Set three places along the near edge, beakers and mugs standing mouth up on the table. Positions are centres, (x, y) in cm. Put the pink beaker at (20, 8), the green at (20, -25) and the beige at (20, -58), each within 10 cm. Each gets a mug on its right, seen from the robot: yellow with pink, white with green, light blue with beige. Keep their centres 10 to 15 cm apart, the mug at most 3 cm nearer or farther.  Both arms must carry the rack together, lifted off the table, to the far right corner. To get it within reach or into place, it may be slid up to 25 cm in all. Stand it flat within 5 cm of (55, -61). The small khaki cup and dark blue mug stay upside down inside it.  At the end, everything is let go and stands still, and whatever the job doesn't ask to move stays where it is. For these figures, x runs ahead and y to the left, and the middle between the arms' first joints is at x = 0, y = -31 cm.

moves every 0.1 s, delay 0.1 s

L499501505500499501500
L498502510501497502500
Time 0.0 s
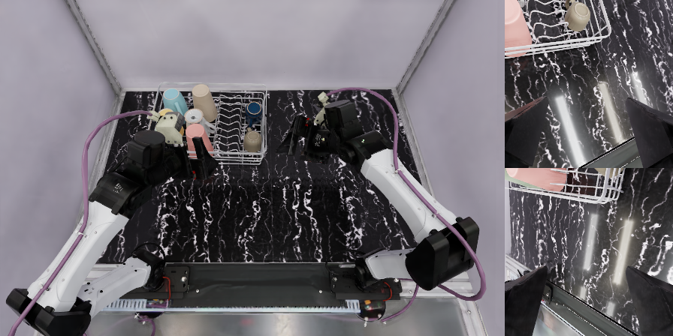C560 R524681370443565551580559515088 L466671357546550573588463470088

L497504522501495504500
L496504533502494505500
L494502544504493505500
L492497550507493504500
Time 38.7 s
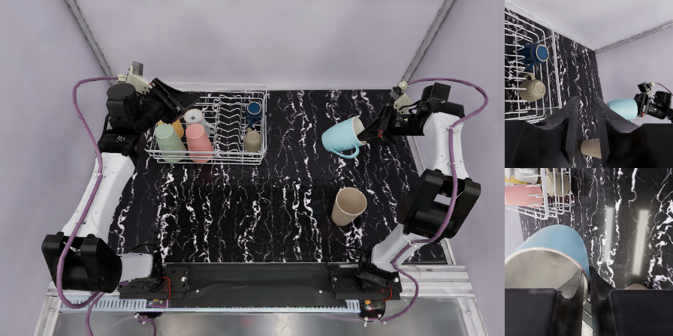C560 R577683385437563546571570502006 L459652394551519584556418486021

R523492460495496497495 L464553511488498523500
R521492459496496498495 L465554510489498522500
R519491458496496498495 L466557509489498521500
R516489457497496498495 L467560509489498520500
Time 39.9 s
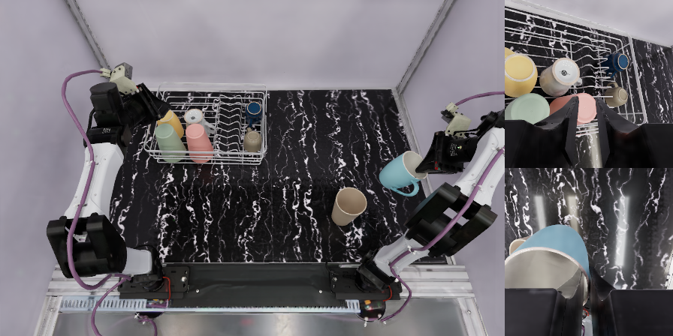C560 R614684358470585543595533501006 L435669402532536588587452488021

R482505474499497497495 L465567507491496517500
R478513483500498496495 L465567507491496517500
R480525490501499495495 L465565506491496517500
R481533497502499493495 L466565504491496516500
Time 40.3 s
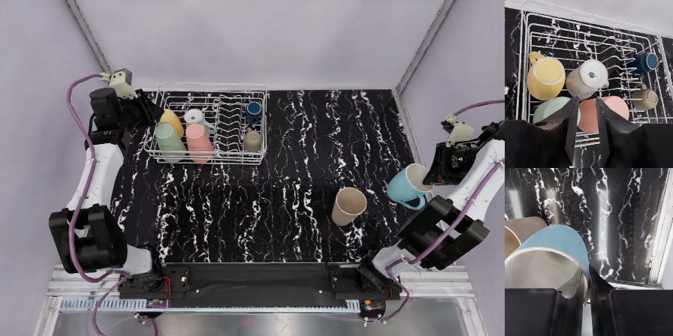C560 R615686350481590540598520502006 L428677405525538589593464490021

R484538500503500493495 L467561503491496516500
R487540502503501492495 L469558502490495515500
R489527503504501496495 L476553500490496511500
R490524504505502496495 L478552498489496510500
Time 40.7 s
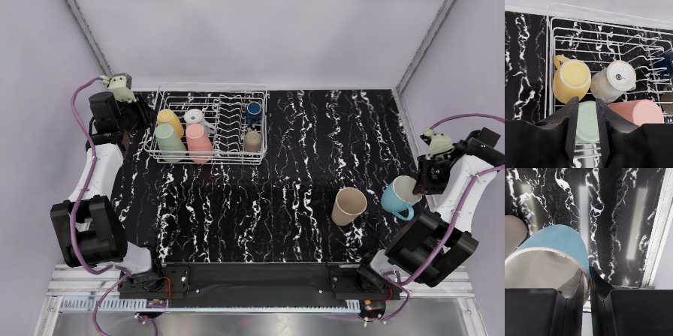C560 R613698348493592538600506504006 L421682408518538591597476491021

R491521505505502497495 L479552496489496510500
R488520503504501498495 L480552495488496509500
R486519501503501501495 L481553494488496509500
R487516501504501503495 L482553494488496508500
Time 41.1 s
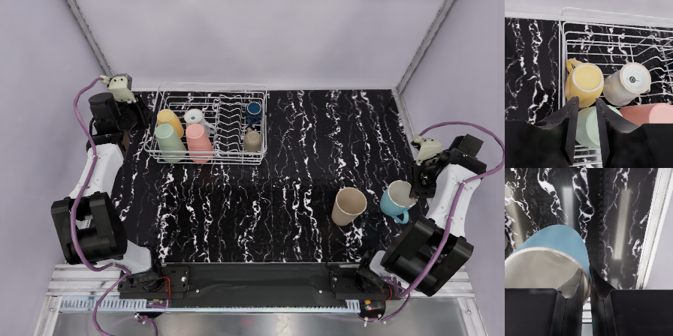C560 R614704349503592539600496504006 L418683409514538592598483492021

R486516500504501504495 L482553494488496508500
R485511500503500505495 L485551493487496506500
R484510500503500506495 L485551493487496506500
R484510500503499507495 L485550492487496507500
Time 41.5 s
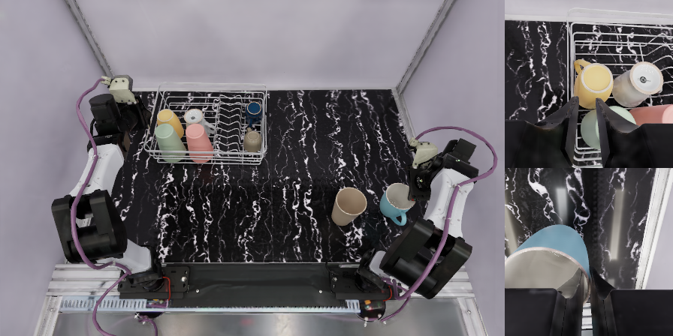C560 R615708350506592540600492503006 L416685410511537592599488493021

R483513499503500507495 L485551493488496507500
R482512498502499508495 L486552492487496507500
R483511498502499508495 L486552492487496508500
R483510499502499508495 L486551492488495510500
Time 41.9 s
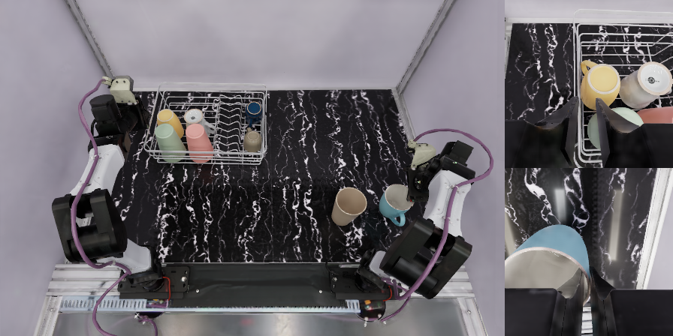C560 R615710350507591540600491502006 L414686410508537593600494494021

R483509498502499508495 L488550492488496508500
R482508497502499508495 L490550491487496506500
R482507497502499508495 L492547491487497504500
R482506497502499508495 L493547491487498503500
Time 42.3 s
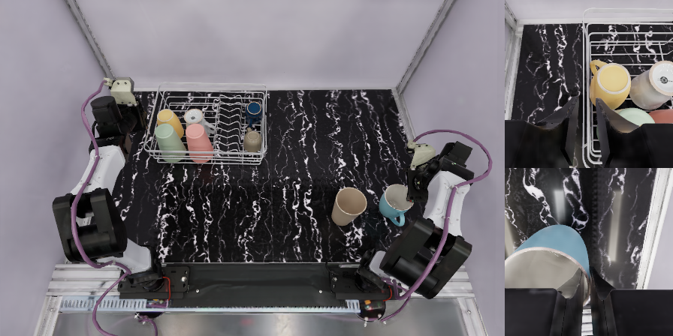C560 R616711350507591541600491502006 L412686410504537593600499496021

R482506497502499508495 L495547491487498502500
R482505497502499508495 L495548490486498502500
R483504498502499508495 L496544491487498501500
R485501501502499507495 L497529492491498501500
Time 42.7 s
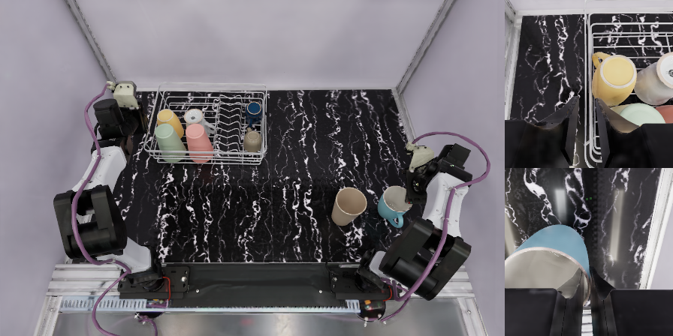C560 R614712349506591540600492502006 L411693410503542591600500497021

R488500502502499506495 L499513494495499500500
R491501501501499505495 L500503497
R494501499500499504495
R496501498 L501498499
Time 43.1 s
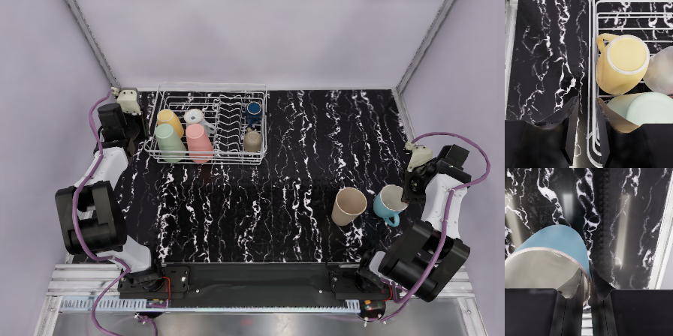C560 R612712350502590543600497502006 L410699408501547588600501498021

R498501498 L500497500
R500501498 L500496500
L500496501
L501495501
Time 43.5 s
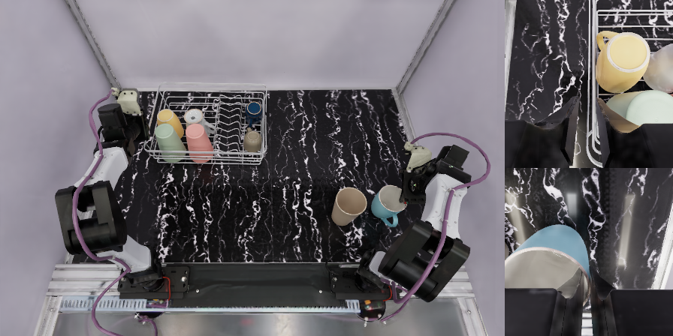C560 R611712350500591542600499503006 L410699408501548588600501498021

L501495501
L501495501
L501495501
L501495501
L501495501
L501496501
L501496501
R503500495 L500496501
R505500490 L500496501
R504505491 L500496501
R502510493 L501496501
R499508498500498499519 L501497501
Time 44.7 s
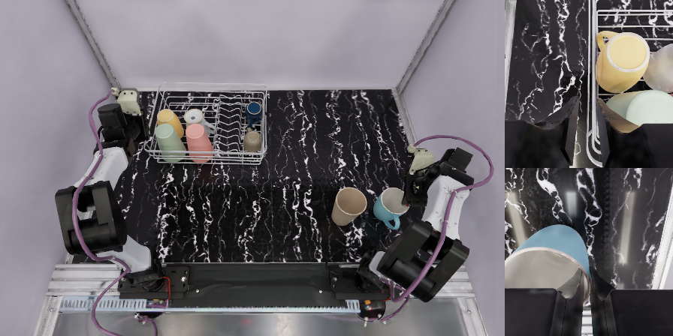C560 R612714347501591541600499501006 L410699407501548588600501498021

R500503502501498499519 L501497501
R502498505503498498517 L500498501
R502498504502498498500 L500498501
R502499504502498498500
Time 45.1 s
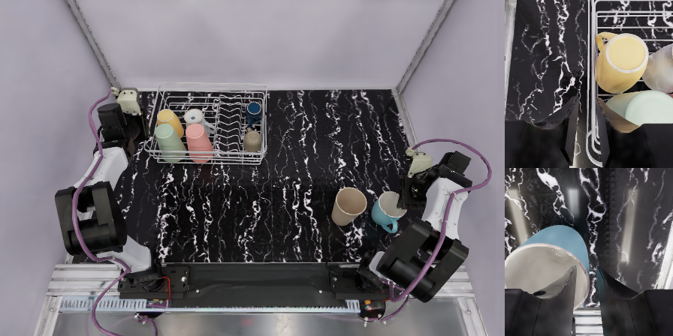C560 R611715346499591541600500501023 L410699408501548588600501498021

R502499503501498498500
R502500503
hold
hold
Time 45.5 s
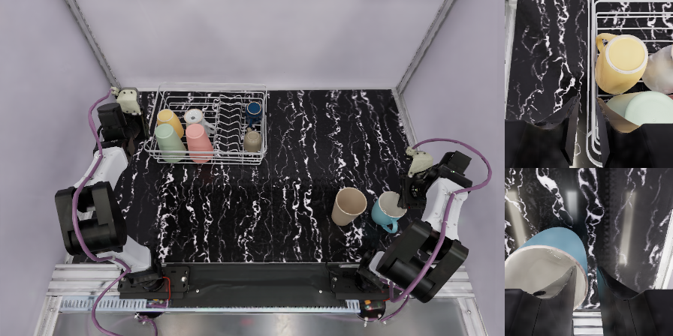C560 R612715347500591542600499502023 L410698408501548588600501498021

R500489500
R500477499
R499457499
R499440499
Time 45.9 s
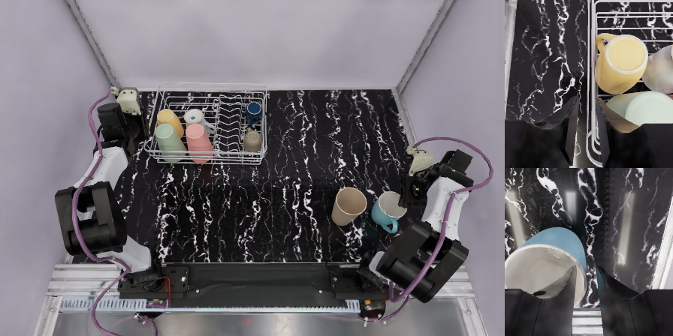C560 R612712347501591542600498503023 L410698408501548588600501498021

R497447496
R493462491497500502500
R487481490496501504500
R483488494497501504500
